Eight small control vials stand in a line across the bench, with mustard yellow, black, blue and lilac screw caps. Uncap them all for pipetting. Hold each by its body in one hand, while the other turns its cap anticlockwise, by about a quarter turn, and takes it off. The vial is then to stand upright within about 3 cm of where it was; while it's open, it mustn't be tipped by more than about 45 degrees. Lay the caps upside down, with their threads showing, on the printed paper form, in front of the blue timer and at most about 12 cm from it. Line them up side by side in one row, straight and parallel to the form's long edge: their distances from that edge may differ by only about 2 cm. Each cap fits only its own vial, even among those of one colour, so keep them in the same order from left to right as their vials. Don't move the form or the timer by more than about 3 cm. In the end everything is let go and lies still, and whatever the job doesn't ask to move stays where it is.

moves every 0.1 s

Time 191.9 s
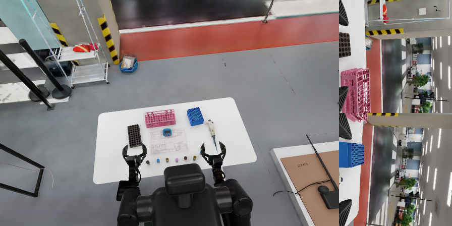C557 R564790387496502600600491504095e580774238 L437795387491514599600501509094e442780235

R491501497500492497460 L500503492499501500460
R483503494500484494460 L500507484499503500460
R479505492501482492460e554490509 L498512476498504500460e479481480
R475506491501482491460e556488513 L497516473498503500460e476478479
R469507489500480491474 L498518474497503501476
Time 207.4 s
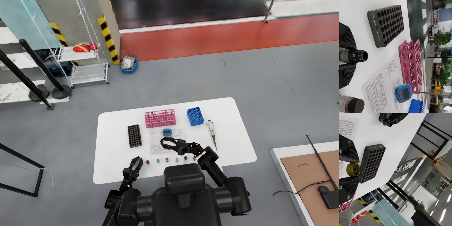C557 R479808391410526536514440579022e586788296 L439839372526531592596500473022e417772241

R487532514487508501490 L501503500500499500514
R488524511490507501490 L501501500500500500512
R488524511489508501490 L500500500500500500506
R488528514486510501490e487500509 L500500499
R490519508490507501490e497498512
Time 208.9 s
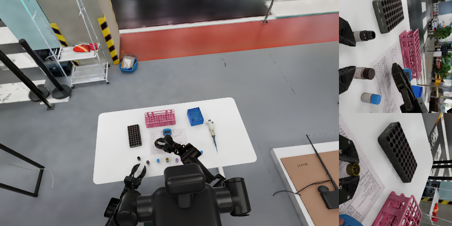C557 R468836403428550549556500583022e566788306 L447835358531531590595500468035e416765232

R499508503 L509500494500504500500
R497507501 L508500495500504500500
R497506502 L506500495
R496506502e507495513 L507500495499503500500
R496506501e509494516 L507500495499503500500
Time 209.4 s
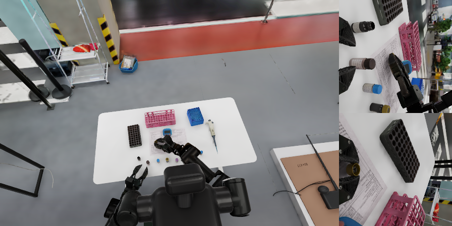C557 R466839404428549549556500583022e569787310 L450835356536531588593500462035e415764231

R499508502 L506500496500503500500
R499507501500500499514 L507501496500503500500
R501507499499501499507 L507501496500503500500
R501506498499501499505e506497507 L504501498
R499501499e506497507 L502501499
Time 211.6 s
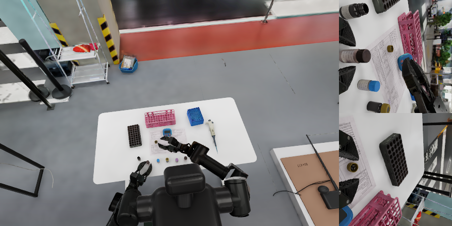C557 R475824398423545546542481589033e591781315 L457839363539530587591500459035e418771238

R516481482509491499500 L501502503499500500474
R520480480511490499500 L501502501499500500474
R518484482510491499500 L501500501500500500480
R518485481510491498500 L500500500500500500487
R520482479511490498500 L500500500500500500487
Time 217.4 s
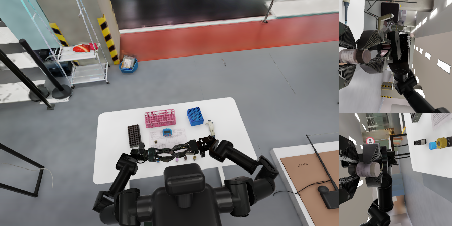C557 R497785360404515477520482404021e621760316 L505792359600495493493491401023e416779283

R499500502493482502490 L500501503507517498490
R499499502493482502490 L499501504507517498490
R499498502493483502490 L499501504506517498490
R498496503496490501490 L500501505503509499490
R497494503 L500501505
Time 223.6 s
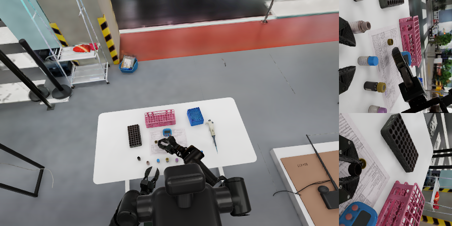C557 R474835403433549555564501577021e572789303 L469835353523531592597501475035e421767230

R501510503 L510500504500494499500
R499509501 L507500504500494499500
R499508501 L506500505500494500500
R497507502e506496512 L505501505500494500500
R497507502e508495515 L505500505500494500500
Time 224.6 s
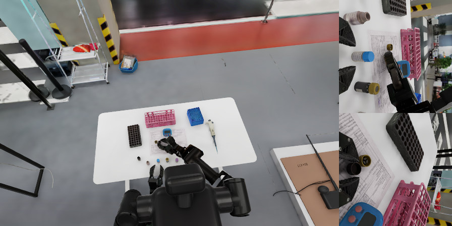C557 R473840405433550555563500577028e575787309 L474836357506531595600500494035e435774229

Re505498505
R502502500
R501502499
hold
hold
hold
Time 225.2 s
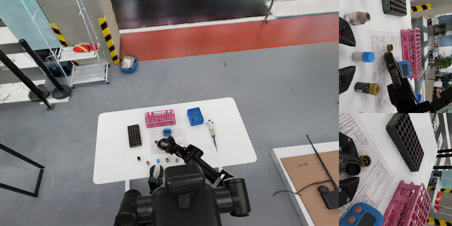C557 R473841405433550555563500577028e576786310 L473836358506531595600500494035e436774229

R501489499 L501504511
R503477498 L503508521
R508467495504496501506 L503506521
R513466490507491500506 L502505515
R516471487508490499505e538490503 L502505511
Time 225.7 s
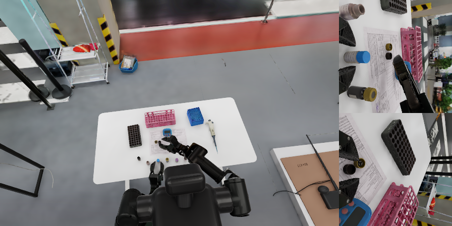C557 R477829401429548552557495582032e585785310 L474839365505531595600501494035e438778234

R516473483508490500500e539489500 L502503508
R519475480508489500500 L502502505
R522478479508489500500 L502502504
R514486487506494500500 L502501503e494501505
R514487486505494499500 L501500501500501499474e493501505
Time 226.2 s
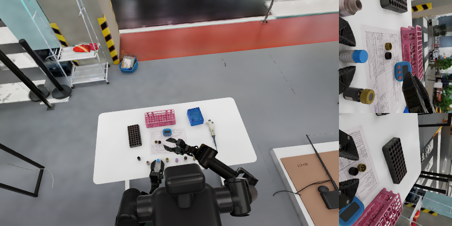C557 R486819392421542545543485589033e602779308 L474840368505531595600500494033e438780237

R518483480506491500500 L501500501500501500474
R525481479508490499500 L501500501500500500480
R516488486505494499500 L500500501500500500489
R515487486505494500500 L501500500500500500489
R519484480507491500500 L501500499500500500489
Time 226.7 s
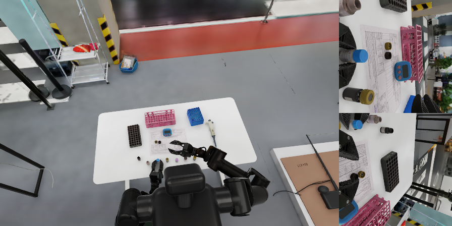C557 R495812383416538538530475592033e615772304 L474840368506531595600500494021e437780237

R526484479508490499500
R515488486505494500500
R516489486506494499500 L501495500500503499490
R519484480508490500500 L502489500501505498490
R523483480508489499500 L500486500501505498490
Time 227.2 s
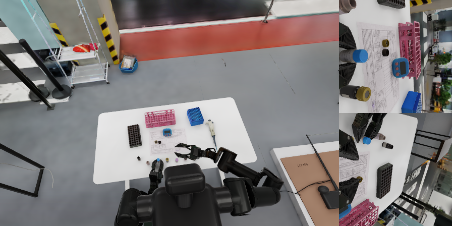C557 R505805373411535528515464592033e626761301 L475837368510530595599498490021e434779237

R522484481509488499500 L503481498501509497490
R521482481511486499500e515479495 L506476498501513496490
R514491491529484494500 L509473498502514496490
R506498500546482490500 L512472498502514496490
R501501501551481490500 L515474497502514496490
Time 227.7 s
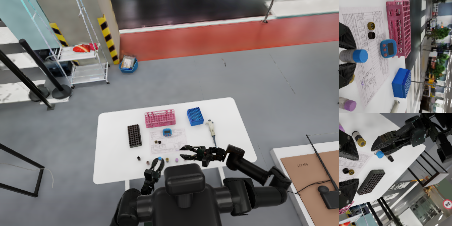C557 R511800367408534519484423562033e631755300 L481825367534527590594491467021e422774238

R500499502551481490500 L516474497502514496490
R500499502551482490500 L517475497502514495490
R499496503552482490500 L517474499502514495490
R499496501552481490500 L517475499502514495490
R499495500552481490500e501499497 L517475498502514496490
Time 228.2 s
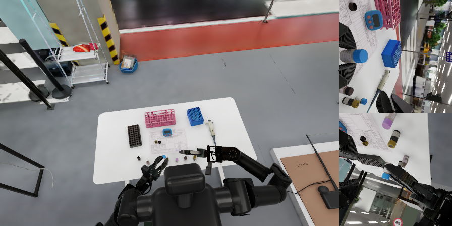C557 R511801368408534519461414466033e631754302 L491813365558520579581484444021e413770243

R499496500551481490500e502500494 L517475498502514496490
R498496499551481490500 L518474498502515495490
R496489495537487495500 L517475499502515495490
R494484489522492500500 L515476499502514496490
R492478486518494501500 L514478499503514496490
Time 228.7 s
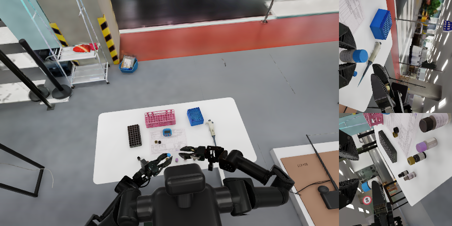C557 R510795366407530520469462413033e633752299 L500801363578512561562479424021e408769251

R491475485518495501500 L513479498503514496490
R492475486517495501500 L510483499502514495490
R493478488517495501500 L509485499501514495490
R495483491518495501500 L506489500501514496490
R496487492518495501500 L505489500502514496490
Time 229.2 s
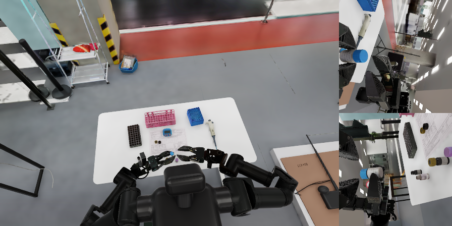C557 R506785361404522520478492403033e635749297 L505793361592503538538477410021e406771261

R498494495510497501500 L502495502501507498490
R499499498 L501499502
hold
hold
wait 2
R491503501
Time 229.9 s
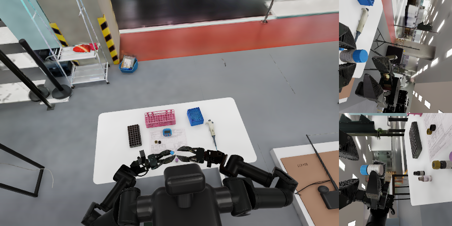C557 R506784360404520520479497402033e635750297 L505793362594502535534477409021e406772264

R483505503
R482504503
R486504504
R489504503
R490503503
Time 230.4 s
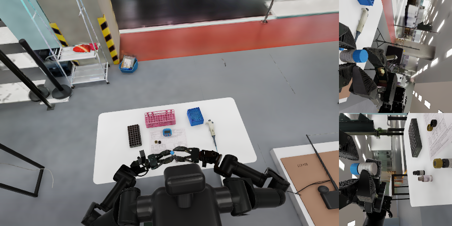C557 R498787361404520519480497402033e630758298 L505792362594502535534477409021e406772264

R494501502500500500476
R497501501500500500476
R499500501500500500482
R499500500500500500490
R499500499497492501490 L500499499503508499490
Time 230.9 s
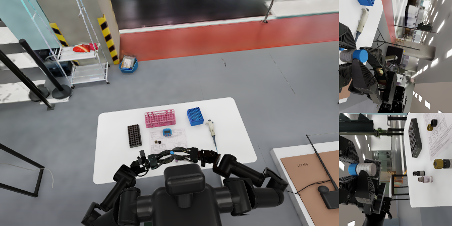C557 R497787361403520517482496402020e628760300 L505793361594502533532477408021e407772265

R499500498494485502490 L501499498506516498490
R500498501493483502490 L501498501508518497490
R499499501493483502490 L500499502508518498490
R499499502493483502490 L500499502507517498490
R499499502493483502490 L500499503507517498490
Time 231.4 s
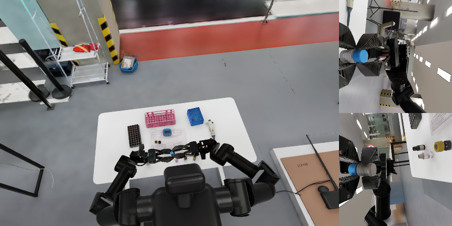C557 R497787360403516483514484402020e621763310 L505792359600495500500488401021e412777280

R500499502494482502490 L500500503507517498490
R499500502494482502490 L500500503508517498490
R499499502493483502490 L499501503507517498490
R499498503493483501490 L499501504507517498490
R498496504496490500490 L500500505504509500490
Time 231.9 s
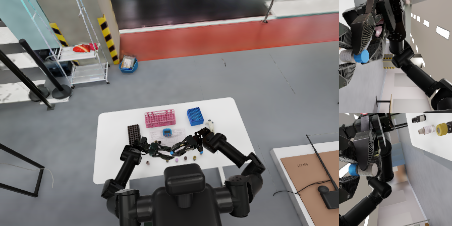C557 R497785360412510453543474414020e608766324 L505792359595493469469501405021e422779298

R496494504 L500500505
R496493500
R496492500 Le494494505
R496492500 Le493494505
R498495501 L498502501
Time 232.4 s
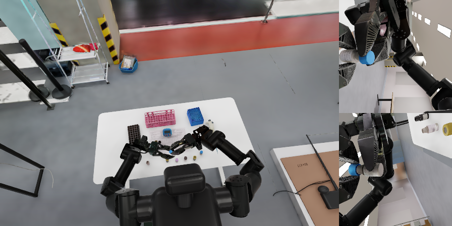C557 R496783360413510452544473415020e607765326 L505792359595494468468501405021e421777300

R499497500e503495503
Re503495502
hold
hold
R501500502
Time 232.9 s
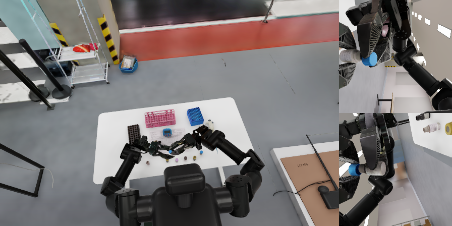C557 R495782360413509452545473415020e608764327 L505792360595494468469501405021e421777300

hold
hold
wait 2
R500497506503508500490 L495505501499493501490
R501495512506515499490 L489511502498486502490
R502495513507517498490 L484516499497483503490
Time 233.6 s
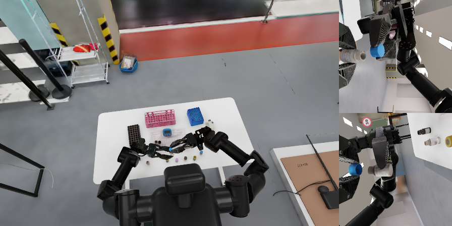C557 R496781365407513466531478407020e613763323 L502795361598496482482499402021e416777293

R499496514507517498490 L485515499497482504490
R499498514507517498490 L485515499497481504490
R499499514507517499490 L485516499498482504490
R498499514507517499490 L486517499497482503490
R498499514506517498490 L486517500497481503490
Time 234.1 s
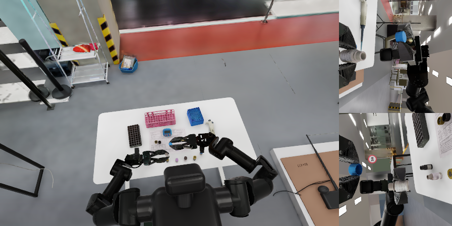C557 R495781374402519500498489401020e620762315 L495803363599502517517494402021e407773276

R498498514506517498490 L486518499497482504490
R499499515507518498490 L486517499497482504490
R499500506481514502490 L486517500497482503490
R499500498455511509490 L487518499497482503490
R499497500448511511490 L488519500497481504490
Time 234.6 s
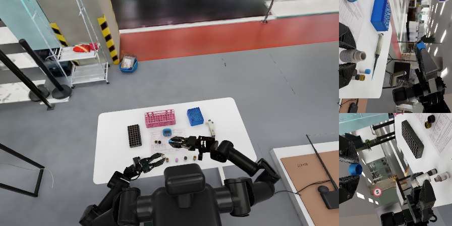C557 R494781379404520519473454415020e621763311 L487813365586510549550492414021e404769261

R500499501447511511490 L488518499497482504490
R500499502447511511490 L489518499497482503490
R501500502447512511490 L488519500497482503490
R501501501447512511490 L490519500497481503490
R500502501446511511490 L490519501497481503490
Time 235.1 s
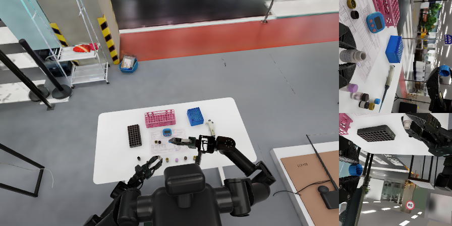C557 R495780379404520520479402498020e617768310 L480822367564518575577493436021e408769250

R499503500446511511490e491515486 L492519500497482503490
R498503498446511511490e491516481 L492519500497482503490
R495514503464508508490 L495516500497483503490e524510481
R492526509482506503490 L498514499497485502490e525510483
R493530512489505501490 L497510500498488501490
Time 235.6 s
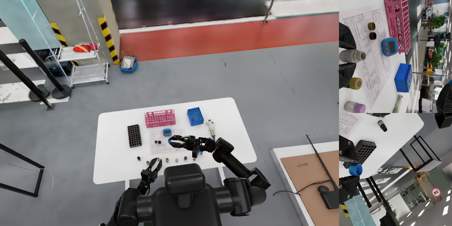C557 R493787382405522522496421561020e612774305 L477830368538525589593495462021e418773242

R492528511490504501490 L497509499498489502490
R492531514489504501490 L498510499498488502490
R491532515489505501490 L500510499498488501490
R495520509493503501490 L501507498498493501490
R495519509493503501490 L500507498498492502490
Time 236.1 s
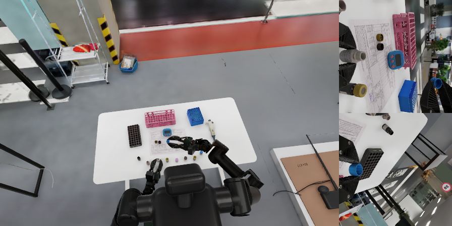C557 R491800388406524524501432573020e605778306 L475834368519528594598498480021e427777239

R493525514490504501490 L498507500498488502490
R492529513489505501490 L502508498498488501490
R493529513489505501490 L501511498498493501490
R492531514487506501490 L501514499
R493524511490504501490 L499511500
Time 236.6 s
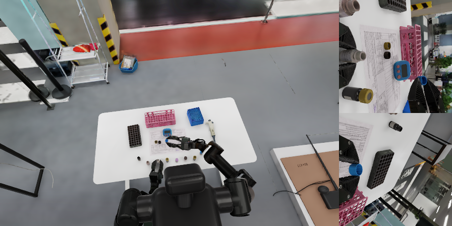C557 R488815395408528528509447584020e596782309 L474839368506531595600500493021e434779238

R493523509489505501490 L501505500500500500515
R493526512485506501490 L501502500500500500515
R491527511483507501490 L501501499500500500512
R492524511484507501490 L501499499500500500505
R492520508484507502490 L501497491
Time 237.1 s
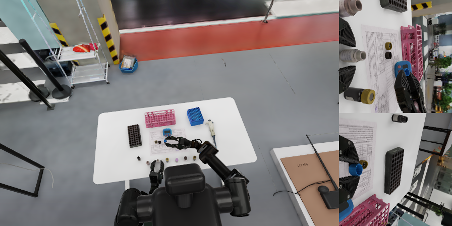C557 R485828400411534529520472594020e588784311 L474840367506531595600500494034e434779238

R493517508484507502490 L500495483
R494513506484507502490 L505495480
R494511505484508501490 L511494482
R494509504487506501490 L516494487
R493505503491504502490 L517496491500501499500
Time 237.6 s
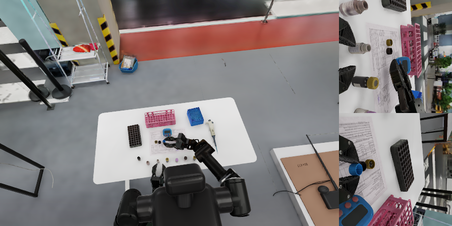C557 R482835403414541530532497595020e582785312 L478837360506531595600500493034e434777233

R496506504495502501490e499497508 L516497495
R496506503e502496509 L514498496500501500500
R498507502 L512498497
R498507501 L511499498500501500500
R497506501 L510499499
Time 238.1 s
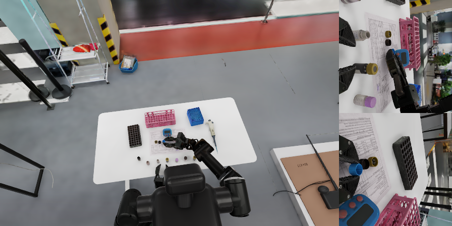C557 R481838404414541530533501594020e581784315 L484836358508530595600500492034e436777233

R495505501 L508499499499501500500
R495504500 L508500500499502500500
R496503500e503497506 L508498500
R496502501e504496507 L508499500
R499503500 L506499500
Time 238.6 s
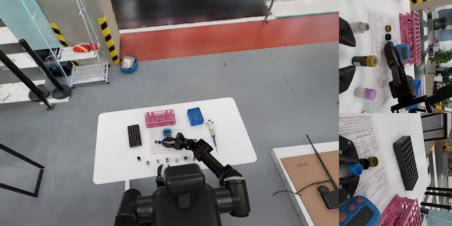C557 R480840404414541530533501595020e581783317 L488835358510531595599500490034e437777233

R499503500501500500514 L506499501500501500500
R500502500501501500507 L506500501
R499502500500500500505 L505499501
R498500499e502498503 L503500500
hold
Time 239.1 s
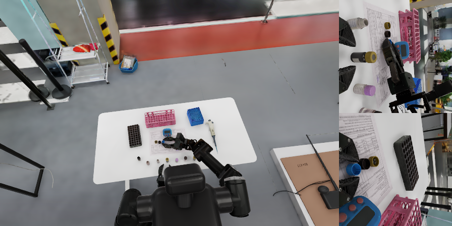C557 R480840404414541530533500595026e581782318 L489835358511531594599500489034e438778233

hold
hold
hold
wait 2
R501489499 L502504511
R502477498 L504509521
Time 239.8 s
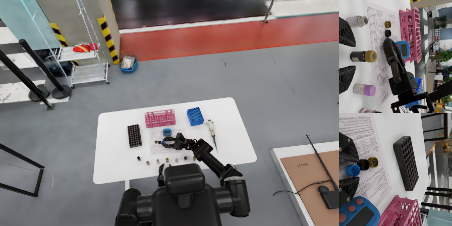C557 R480838404414541530533501595026e583782317 L490836361511531594599500489034e439779235

R508468495507497499507 L503507523
R512466490513494498507 L502506517
R512477490511494498506 L501504511
R511479486510494498500 L501503507e495504510
R515478480512493498500 L500502505e493503509
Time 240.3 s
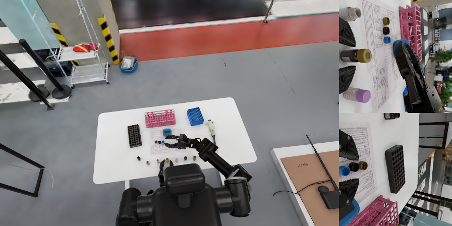C557 R485825399412538529524482596033e595780314 L491839368510531594599500489034e441783241

R515481481511494498500 L500501504
R516483480510494498500 L500501503500501500475
R518480478512493498500 L500501502500500500475
R517483481511494498500 L500501501500500500480
R516484480511494498500 L500501500500500500489
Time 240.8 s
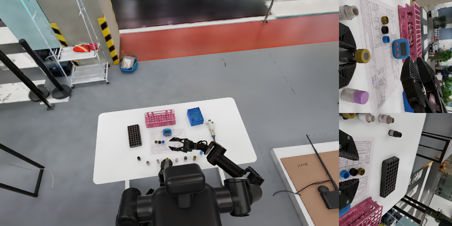C557 R494816389411536526512463592033e608775308 L491839369511531595599500489022e439783242

R518482477512493498500 L500501499500500500488
R517485480511494498500 L500501499500500500488e494500504
R517484480511494498500 L500495499500503499490e488498503
R518482476512493498500 L501489500500505498490
R517485479511494498500 L499486501501504498490
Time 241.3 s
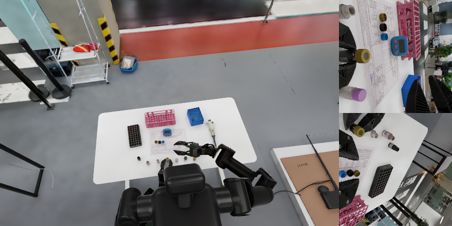C557 R502807378409534523500445583033e621767303 L492837369516531594599498484022e435782243

R517484479512493497500 L500483499502508497490
R520481476515492497500 L501480498501512496490
R519480478517491497500 L500474499502513496490
R515485481517491496500 L502471499502513495490
R508491491532487493500 L504472497502513495490
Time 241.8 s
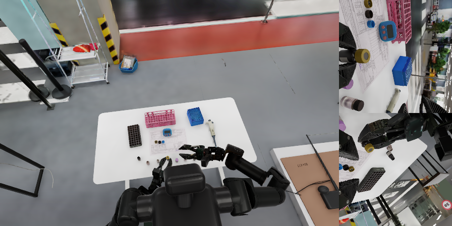C557 R510799368408533519484421560033e630757300 L494826368538527588592491463022e423777244

R503497497547482490500 L505472497502513495490
R501500501551481489500 L506473497502513495490
R501498503551482490500e498502502 L506472498502513495490
R500496501551481490500e499502499 L506471498502513495490
R499496500552481490500 L506471498503513496490
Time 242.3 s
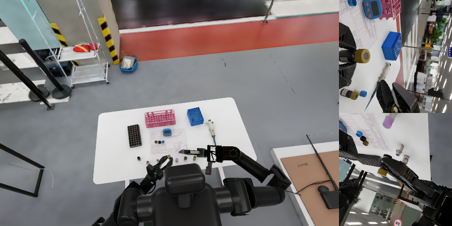C557 R511800368408534519461414466033e630756301 L499813365561521576579484441022e412772248

R498496500552481490500 L507472498503513496490
R499498498552481490500 L507472499502513495490
R496490494537487495500 L506474499502513495490
R494484488522492499500 L506476499502513495490
R492477486518494501500 L505479500502513495490
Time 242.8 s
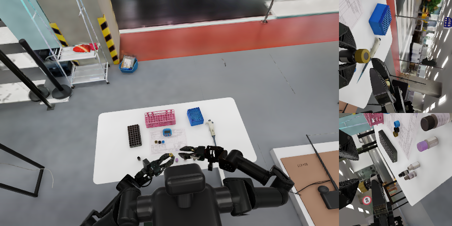C557 R509795366407530520469462413033e633753299 L503801362580512559560479423022e405768255

R492474486518495501500 L504480501502513496490
R492475487517495501500 L503483501502512496490
R493479488517495501500 L502485501502512495490e500504515
R495483491518495501500 L501488501502513495490
R496487492518495501500 L501489502502513495490
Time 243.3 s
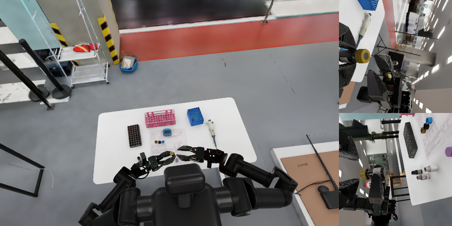C557 R506784361405522520478492403033e635750296 L505793361593503538537477410022e404769263

R498494495510497501500 L500494503501507497490
R499499497 L500498503
hold
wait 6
R492503501
R483507502
